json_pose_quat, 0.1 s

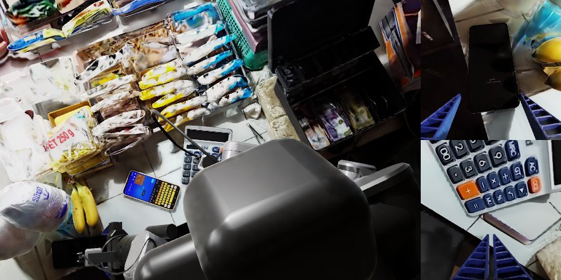R 162 -87 57, 1 -3 -100, 67 -74 3, 9. L 130 357 15, 22 67 -71, 95 -32 -1, 94. Camera 110 23 1158, 17 -7 -98, -40 -92 0
{"right": {"position": [0.162, -0.087, 0.057], "rotation": [0.016, 0.933, 0.359, -0.003], "gripper": 0.009}, "left": {"position": [0.130, 0.357, 0.015], "rotation": [0.225, -0.753, -0.537, -0.306], "gripper": 0.094}}

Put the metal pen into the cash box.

{"right": {"position": [0.204, -0.125, 0.075], "rotation": [0.029, 0.942, 0.333, 0.004], "gripper": 0.012}}
